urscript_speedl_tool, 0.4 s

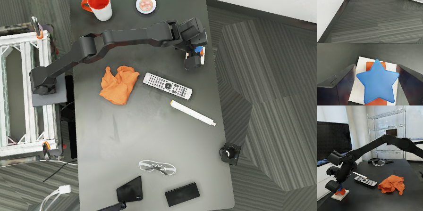R 164 1059 420, 63 78 8, 12 0 -99, 52. Camera 1125, 0 98 18, 100 0 0

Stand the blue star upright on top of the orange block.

speedl(in_tool([0.000, 0.001, -0.015, 0.00, 0.00, 0.00]), a=5)
rq_move(54)
